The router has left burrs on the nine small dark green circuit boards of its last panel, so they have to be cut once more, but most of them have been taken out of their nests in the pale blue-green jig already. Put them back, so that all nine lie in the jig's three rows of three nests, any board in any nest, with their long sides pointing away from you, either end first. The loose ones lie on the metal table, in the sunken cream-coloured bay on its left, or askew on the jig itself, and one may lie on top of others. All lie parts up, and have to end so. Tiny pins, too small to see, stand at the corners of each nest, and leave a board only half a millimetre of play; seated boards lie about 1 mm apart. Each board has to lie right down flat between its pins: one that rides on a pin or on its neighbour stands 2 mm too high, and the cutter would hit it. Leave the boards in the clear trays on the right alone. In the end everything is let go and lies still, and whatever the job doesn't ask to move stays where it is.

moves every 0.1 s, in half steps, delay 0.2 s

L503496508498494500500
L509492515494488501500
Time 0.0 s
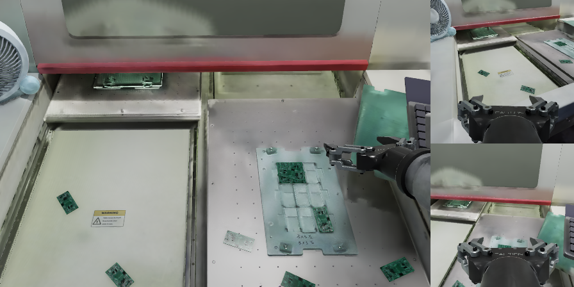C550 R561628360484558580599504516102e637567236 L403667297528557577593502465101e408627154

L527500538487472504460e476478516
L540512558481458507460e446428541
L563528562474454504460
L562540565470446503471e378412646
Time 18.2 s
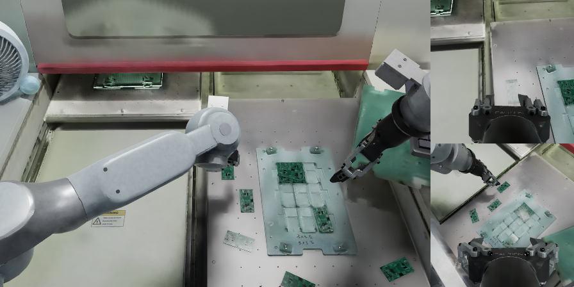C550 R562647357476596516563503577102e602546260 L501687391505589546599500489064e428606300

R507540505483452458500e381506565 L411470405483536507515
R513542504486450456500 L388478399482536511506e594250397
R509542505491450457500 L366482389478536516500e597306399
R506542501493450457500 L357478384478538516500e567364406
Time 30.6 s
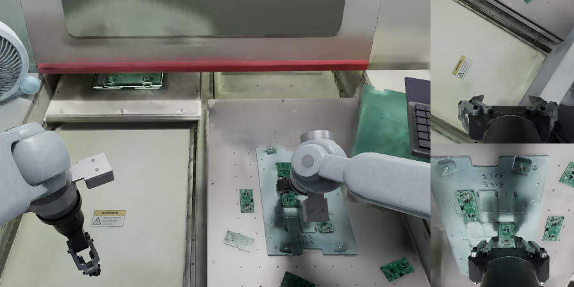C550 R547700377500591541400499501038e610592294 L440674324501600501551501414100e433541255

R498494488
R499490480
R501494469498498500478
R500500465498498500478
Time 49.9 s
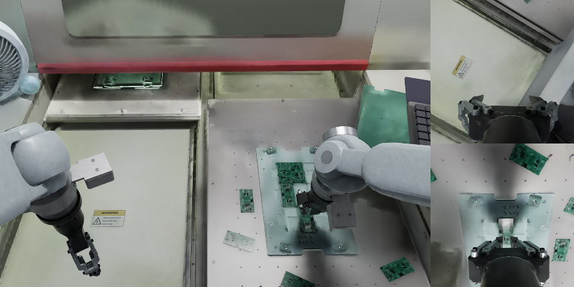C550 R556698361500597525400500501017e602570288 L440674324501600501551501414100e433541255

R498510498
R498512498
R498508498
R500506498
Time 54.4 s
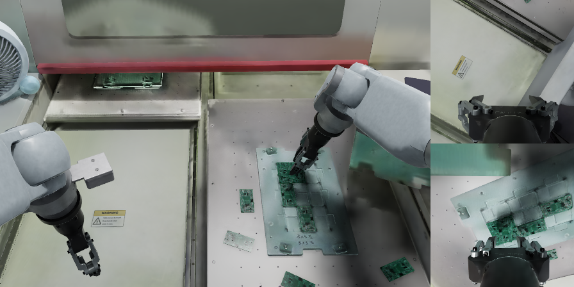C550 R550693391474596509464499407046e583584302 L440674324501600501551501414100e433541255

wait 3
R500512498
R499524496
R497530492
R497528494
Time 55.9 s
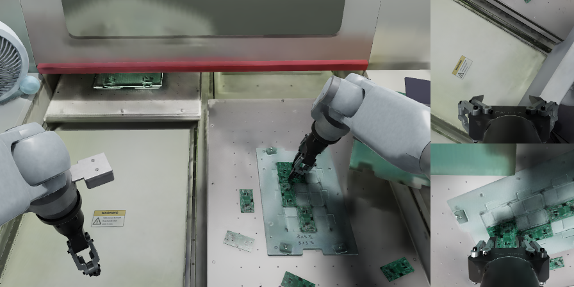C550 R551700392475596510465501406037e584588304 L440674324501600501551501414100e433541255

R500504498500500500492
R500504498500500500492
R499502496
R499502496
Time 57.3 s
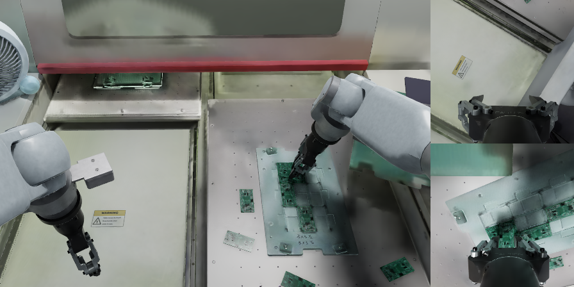C550 R551700391475596509463500407033e585587303 L440674324501600501551501414100e433541255

R517468434495554497490
R515480431495556497490
R517490430495558497490e504436461
R515492431493556497490e476430465
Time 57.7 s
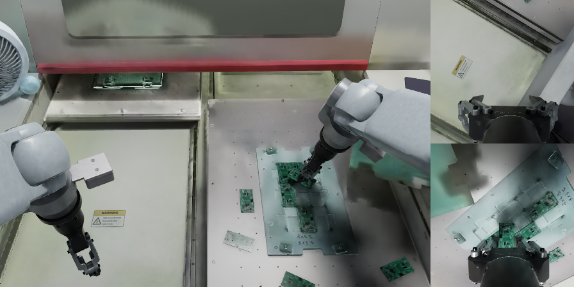C550 R556694384482597516437501422033e592577297 L440674324501600501551501414100e433541255

R530496434495556493490
R532500434493558495490
R527508431493558497490e463452476
R526510437495558497490e456456479
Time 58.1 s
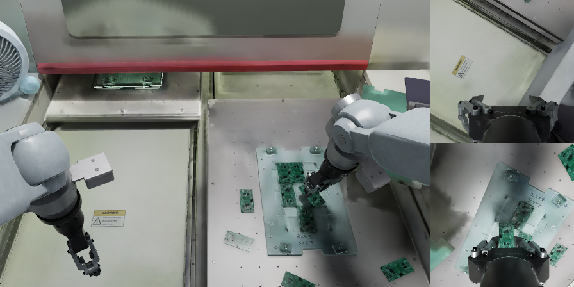C550 R560693369493598518407500462033e591565289 L440674324501600501551501414100e433541255

R525514453495542495490
R517516471497526496490
R507508491500512500490
Re512502498
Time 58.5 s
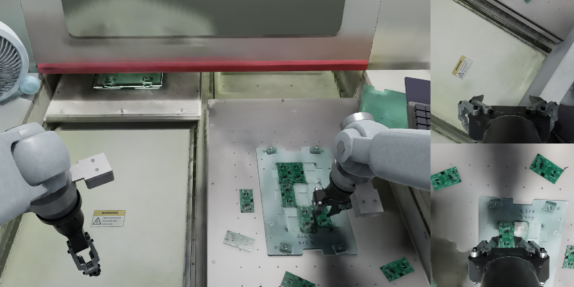C550 R565697358500599515400501497033e586559286 L440674324501600501551501414100e433541255

R499496504e512502498
R497496505
R497496505
R499496504
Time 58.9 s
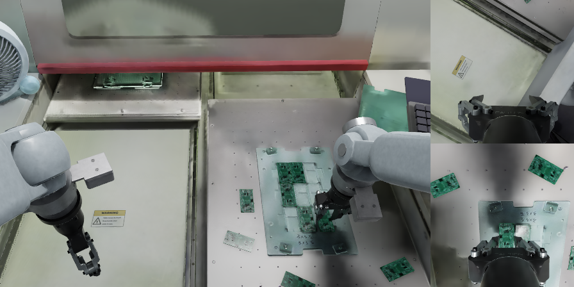C550 R566698357501599514400501500033e587559286 L440674324501600501551501414100e433541255

R499496504
R498498502
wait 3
R498506502
R499514504
R500516502
R500514500e517516507
R500508502e521514505
R499504504
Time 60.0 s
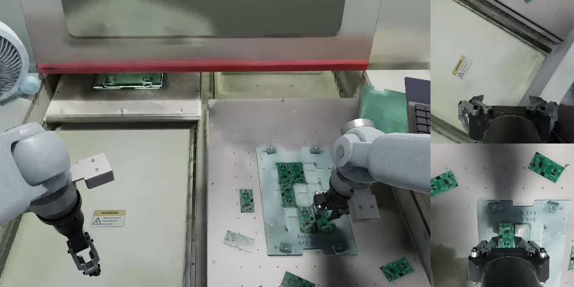C550 R565699357500599515400500500033e587560287 L440674324501600501551501414100e433541255

R499502504
R499502506
R500502510
R500502512e510514509
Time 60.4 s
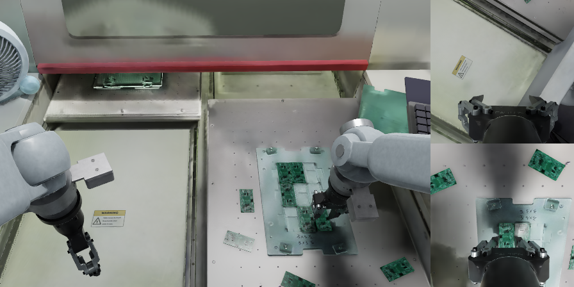C550 R565700359500599515400500500033e589562287 L440674324501600501551501414100e433541255

R501502508e511512506
R501502508
R501502508
R501502508
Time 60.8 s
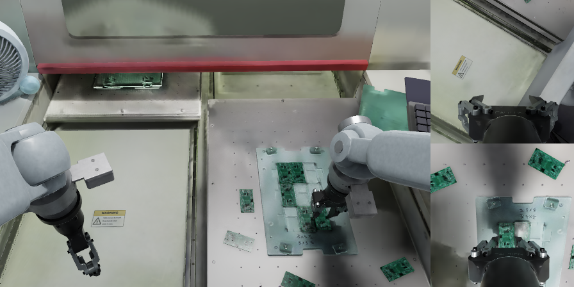C550 R565700359500599514400500500033e590563288 L440674324501600501551501414100e433541255

R501500508
R501500508
R501500508
R501500508
R501500504502500500514
R500500502502500500511
R500498502500500500508
hold
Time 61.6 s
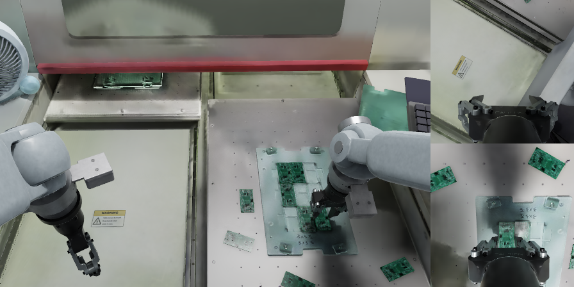C550 R565700360501599514400501500038e590563288 L440674324501600501551501414100e433541255

R498494490
R499492480
R499494472500502500478
R503500467500502500478
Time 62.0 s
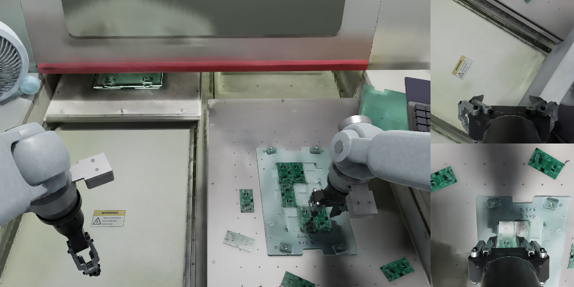C550 R565699359500599514400500500042e591563288 L440674324501600501551501414100e433541255

R504506477498502500484e517500493
R504512489498500500495e514508502
R500514498
R500514498
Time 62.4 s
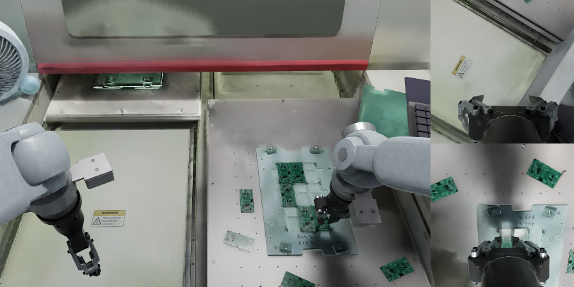C550 R565698355501599515400500501022e593561285 L440674324501600501551501414100e433541255

R500508500
R500506500
R500504500
R500504500
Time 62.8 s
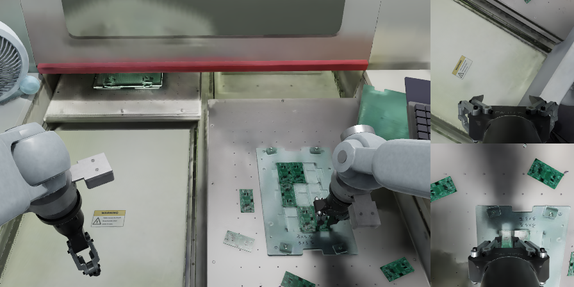C550 R565700354500599514400500500021e593562286 L440674324501600501551501414100e433541255

R500504498
R500504498
R500504498
R500504498
R494492501
R487480504502502500500
R441466522508500501525
R401462539514498500525
R374474547518498499519
R375486551518498501506e448518531
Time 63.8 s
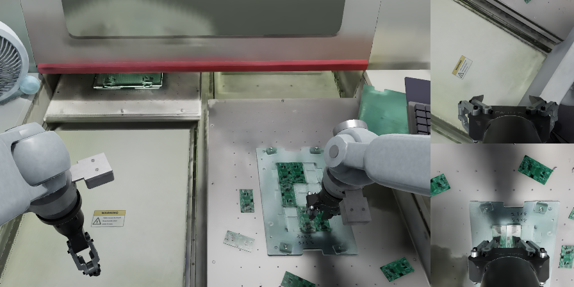C550 R561697356500599517400500501027e591560286 L440674324501600501551501414100e433541255

R374502547516498501500e456538540
R372510550516500501500
R400516533510498500500
R437516523506500501500e485542529
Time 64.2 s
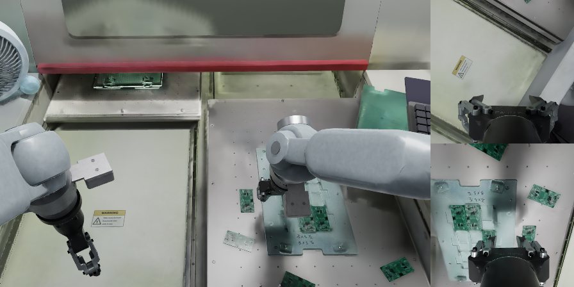C550 R532694368500595531400500500045e578563292 L440674324501600501551501414100e433541255

R478510514e511530518
R488504502
hold
hold
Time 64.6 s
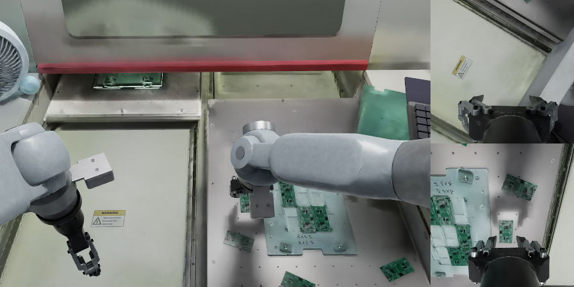C550 R521696372499594535400499500045e572570297 L440674324501600501551501414100e433541255

hold
R503512504
R503524506
R503530504e524540520
R502528502e532544521
R498520498
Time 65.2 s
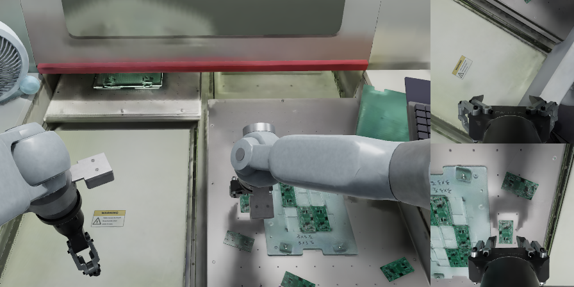C550 R521699373500594535400500500045e573571298 L440674324501600501551501414100e433541255

R495514497
R498506500e515518508
Re515518506
R500502498500502500479
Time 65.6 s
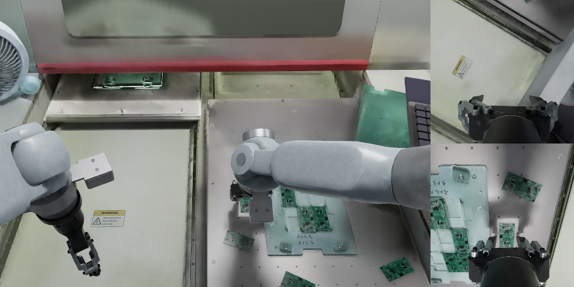C550 R521702373500594535400500500045e577577300 L440674324501600501551501414100e433541255

R500502498500500500479
R499504496500500500484
R501504496500500498492
R501502496500500498492
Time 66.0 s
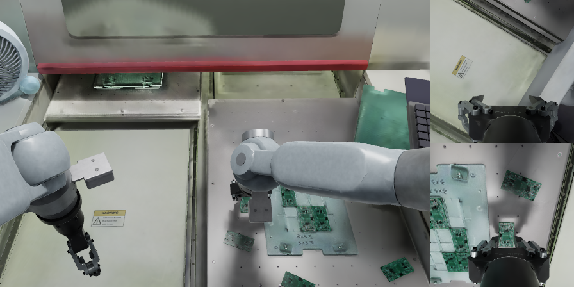C550 R521702373499593536400499500033e578578301 L440674324501600501551501414100e433541255

R502502498500500500492
hold
hold
hold
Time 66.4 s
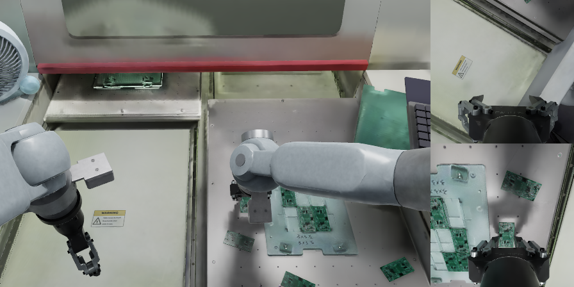C550 R521702373500593536400500500033e578578301 L440674324501600501551501414100e433541255

hold
R504490497
R506480499498500500468
R539460504496500499490
R571444510496502501490e567484477
R600456514496502501490e583490472
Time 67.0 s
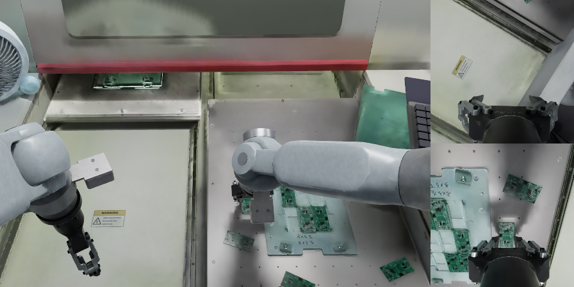C550 R522700372500594534400500500033e581577300 L440674324501600501551501414100e433541255

R605476511494500501490
R609494508492500499490
R613504511492502499490
R583514512
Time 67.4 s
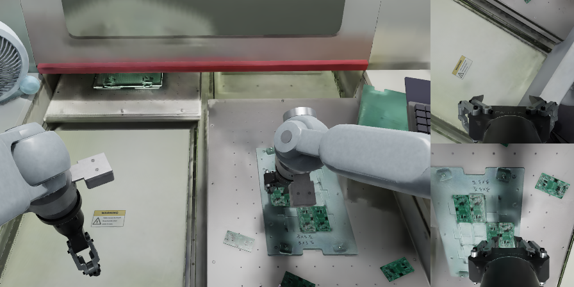C550 R542694373500596529400500499033e594575295 L440674324501600501551501414100e433541255

R553518511e512500496
R519512503e496496499
R511500504
R499494506
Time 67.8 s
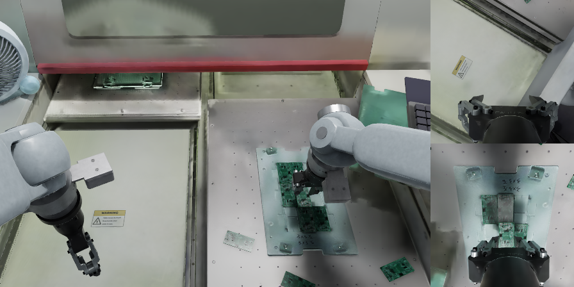C550 R555697374499597526400499500033e601577293 L440674324501600501551501414100e433541255

R499494506
R499494506
R499494506
R499496506
R499498504
hold
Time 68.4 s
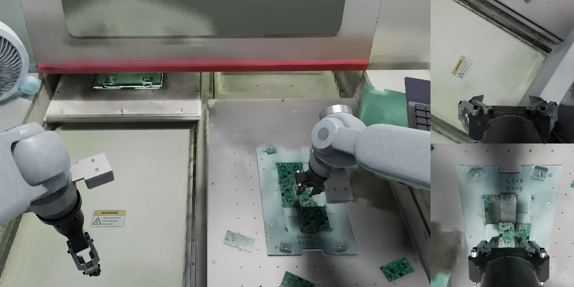C550 R557697374500597526400500500033e600576293 L440674324501600501551501414100e433541255

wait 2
R499506504498500500490
R499514506496500501490
R498518502
R500514500
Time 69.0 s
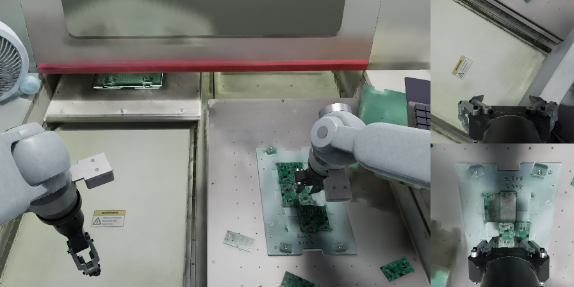C550 R557697375500597526400500500033e600576293 L440674324501600501551501414100e433541255

R500506500
R500502502e486492502
R499502504e482492503
R501502506
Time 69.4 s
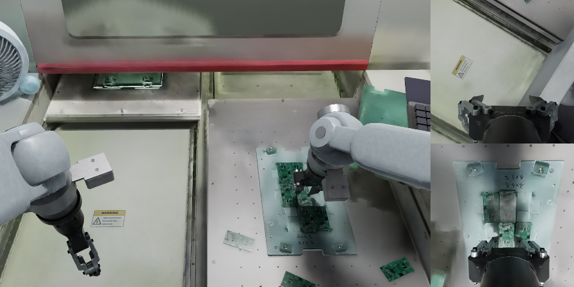C550 R556700376500597525400500500033e599578294 L440674324501600501551501414100e433541255

R504502510
R502502510
R501502508
R501502508
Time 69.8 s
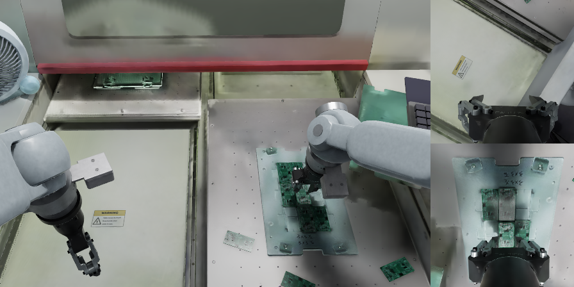C550 R556700377500597524400500500033e596577295 L440674324501600501551501414100e433541255

R503502508
R503500508
R501500508
R503500508
R503500508
R503500508
R501498504502502500514
R500498502502502500511
R500498502502502500509
